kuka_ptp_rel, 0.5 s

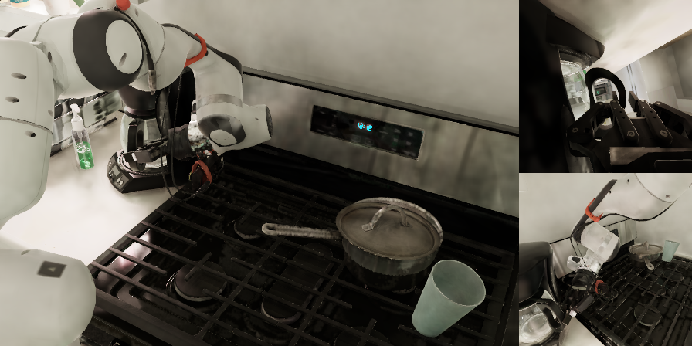R joints 26 44 -25 -97 79 85 -129, 559 295 132, -32 88 -34, -94 -25 22, 27. Camera -208 -478 778, 72 41 -55, 49 -87 0

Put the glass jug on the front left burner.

PTP_REL {A1 0.32, A2 -0.67, A3 0.20, A4 -0.67, A5 0.04, A6 0.62, A7 -0.31}
GRIP(0.4)
